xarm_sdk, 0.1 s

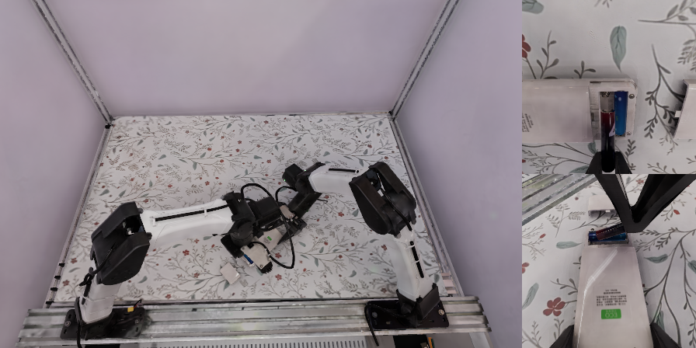R 235 -58 20, -53 64 -56, 77 64 1, 54. L 189 33 46, 4 -1 -100, -64 77 -4, 9. Camera -116 -2 889, 55 -2 -83, -3 -100 1
right.set_servo_cartesian([234.9, -58.4, 19.8, 179.2, -56.0, 130.6])
right.set_gripper_position(505)
left.set_servo_cartesian([189.3, 33.3, 45.5, -177.9, 1.3, -140.1])
left.set_gripper_position(82)

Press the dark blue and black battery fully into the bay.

right.set_gripper_position(126)
left.set_servo_cartesian([187.1, 31.7, 36.7, -177.5, 0.5, -139.6])
left.set_gripper_position(0)
